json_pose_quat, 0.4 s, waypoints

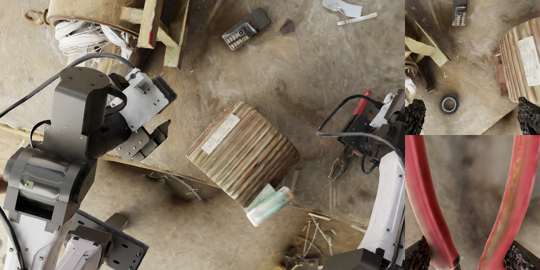R 476 -197 26, 6 -1 -100, -11 -99 0, 62. L 311 218 295, 55 -22 -80, -37 -93 0, 79. Camera 285 122 967, 4 0 -100, 47 -88 2
{"right": {"position": [0.476, -0.197, 0.026], "rotation": [0.003, 0.998, -0.053, 0.029], "gripper": 0.062}, "left": {"position": [0.311, 0.218, 0.295], "rotation": [0.059, 0.932, -0.181, 0.308], "gripper": 0.079}}

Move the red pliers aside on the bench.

{"right": {"position": [0.475, -0.199, 0.013], "rotation": [-0.002, 0.998, -0.044, 0.033], "gripper": 0.030}, "left": {"rotation": [0.061, 0.933, -0.177, 0.307]}}
